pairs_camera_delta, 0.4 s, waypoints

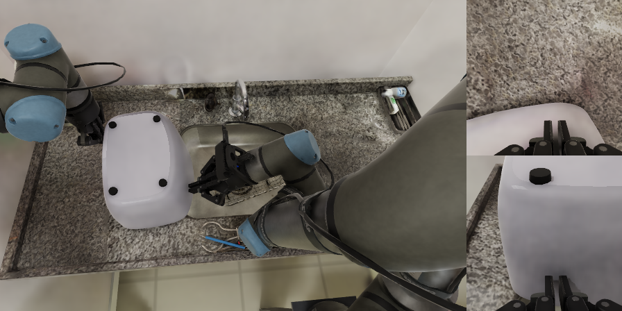R -100 84 720, -83 32 46, -8 -88 46, 9. L -349 -45 739, -5 46 89, 1 -89 46, 8. Camera 760, 5 -46 -89

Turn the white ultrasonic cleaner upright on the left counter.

R: position x=-1 y=+4 z=-3 rotation rx=+0.1 ry=-0.4 rz=-0.5 grip=+1 | L: position x=+4 y=-4 z=+3 rotation rx=-0.1 ry=+1.2 rz=+2.3 grip=+1
